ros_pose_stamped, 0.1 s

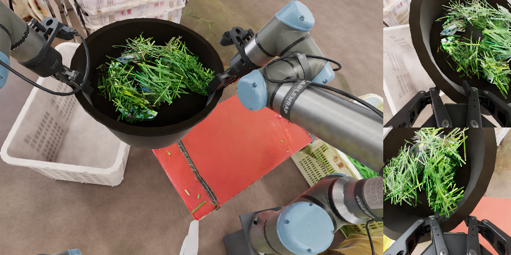R 439 -249 271, 15 38 -91, 46 -84 -28, 61. L 483 147 278, 7 -39 -92, -63 -73 27, 62. Camera -2 -3 857, 46 -21 -86, -21 -97 12
right_pose: {position: {x: 0.4392, y: -0.2490, z: 0.2711}, orientation: {x: -0.953, y: -0.221, z: -0.117, w: 0.171}}
right_gripper: {position: 0.0612}
left_pose: {position: {x: 0.4829, y: 0.1470, z: 0.2781}, orientation: {x: 0.924, y: -0.325, z: 0.099, w: 0.179}}
left_gripper: {position: 0.0619}

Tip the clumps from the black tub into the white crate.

right_pose: {position: {x: 0.4506, y: -0.2355, z: 0.2732}, orientation: {x: -0.952, y: -0.224, z: -0.121, w: 0.172}}
right_gripper: {position: 0.0217}
left_pose: {position: {x: 0.4946, y: 0.1594, z: 0.2791}, orientation: {x: 0.922, y: -0.328, z: 0.102, w: 0.179}}
left_gripper: {position: 0.0214}
